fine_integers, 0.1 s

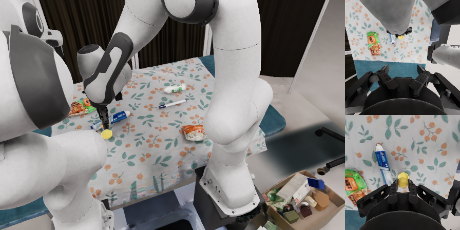R 357 108 86, -1 2 -100, -100 -3 1, 28. L 332 250 307, 0 -1 -100, -100 -2 0, 85. Camera -416 113 811, 68 -26 -69, -36 -93 0
35692,10805,8551,-22539,21787,412,2839,33202,25021,30692,22429,-21905,36,8496

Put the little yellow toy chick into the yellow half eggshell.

36129,11010,8152,-22375,22043,-66,17,33200,25020,30690,22428,-21905,35,8497
